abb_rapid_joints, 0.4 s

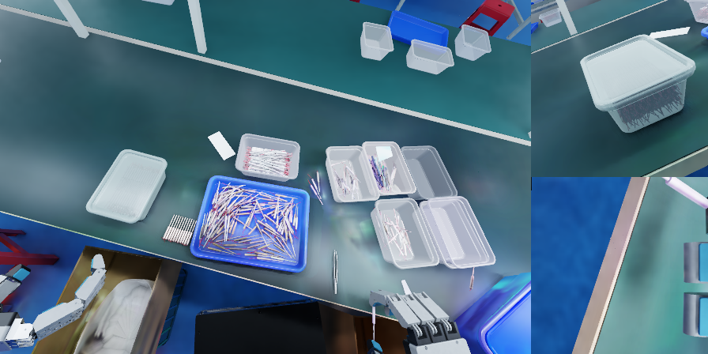R joints 58 -84 36 96 -129 -59 -69, 206 -251 57, 16 5 -99, -84 52 -11, 48, tips -99 -56 142, -115 -134 143, -75 -130 133, -49 -146 130. L joints -94 -52 -122 92 -102 -129 -27, 391 472 107, 94 -1 -35, -1 -100 1, 107, tips -104 45 145, -136 173 142, -106 187 141, -75 199 139. Camera 348 62 631, 41 -12 -90, -9 -99 10
T_ROB_R: MoveAbsJ [57.8,-83.7,36.4,95.8,-128.6,-58.9,-68.6], vmax, fine, tool0;
T_ROB_R: g_MoveTo 47.7;
T_ROB_R: Set_thumb [-98.7,-56.2,141.6];
T_ROB_R: Set_index [-114.6,-133.7,143.4];
T_ROB_R: Set_middle [-74.9,-130.1,133.4];
T_ROB_R: Set_ring [-48.7,-145.9,129.9];
T_ROB_L: MoveAbsJ [-94.2,-51.9,-122.3,92.0,-102.0,-129.0,-27.3], vmax, fine, tool0;
T_ROB_L: g_MoveTo 106.7;
T_ROB_L: Set_thumb [-103.8,45.4,144.7];
T_ROB_L: Set_index [-136.0,172.9,141.6];
T_ROB_L: Set_middle [-105.8,187.2,140.9];
T_ROB_L: Set_ring [-74.6,199.1,138.9];

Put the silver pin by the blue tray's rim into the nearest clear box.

T_ROB_R: MoveAbsJ [61.1,-85.1,38.9,96.6,-129.9,-53.1,-69.2], vmax, fine, tool0;
T_ROB_R: g_MoveTo 46.0;
T_ROB_R: Set_thumb [-99.0,-56.3,141.6];
T_ROB_R: Set_index [-114.7,-133.8,143.5];
T_ROB_L: g_MoveTo 108.8;
T_ROB_L: Set_thumb [-103.5,46.0,144.5];
T_ROB_L: Set_index [-135.9,172.8,141.6];
T_ROB_L: Set_middle [-105.6,186.9,140.9];
T_ROB_L: Set_ring [-74.5,198.8,138.9];
